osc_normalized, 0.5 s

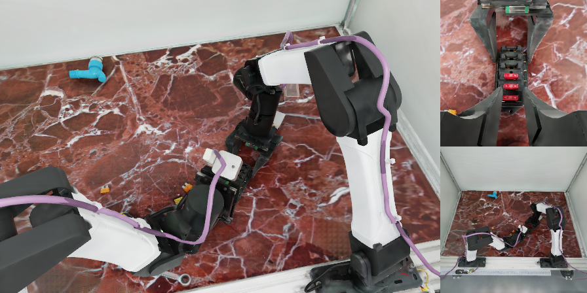R 291 -137 10, -28 23 -93, 63 77 0, 53. L 225 -88 57, 74 -59 -31, -63 -78 0, 26. Camera -118 -3 724, 55 -11 -83, -19 -98 0

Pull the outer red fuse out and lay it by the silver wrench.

[0.000, -0.002, 0.001, 0.000, -0.002, -0.001, 0.75, -0.005, 0.019, -0.037, 0.043, 0.005, -0.005, 1.00]
